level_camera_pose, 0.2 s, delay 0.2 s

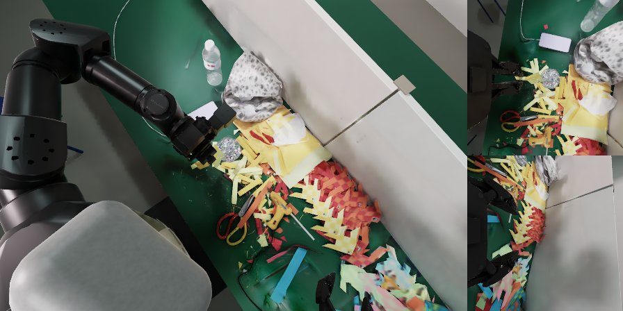R 307 699 -175, 50 58 64, 79 1 -62, 92. L -85 786 186, 6 100 5, 71 -1 -71, 9. Camera 940, 0 97 24, 100 0 0
R577675206550558564579501438092 L479697297506600505571499429009

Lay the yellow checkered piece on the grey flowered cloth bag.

L488692310512599511568500427000
